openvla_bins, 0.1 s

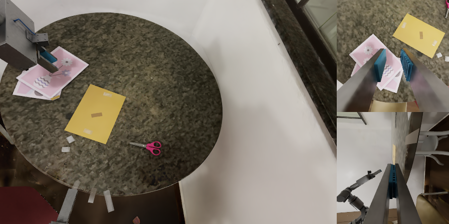R -246 213 565, 11 -80 59, -27 55 79, 1. L -330 -137 626, 23 35 91, 30 86 -40, 26. Camera 666, 28 -48 -83

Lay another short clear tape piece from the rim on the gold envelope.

131 117 129 113 125 125 0 128 128 128 128 128 128 89
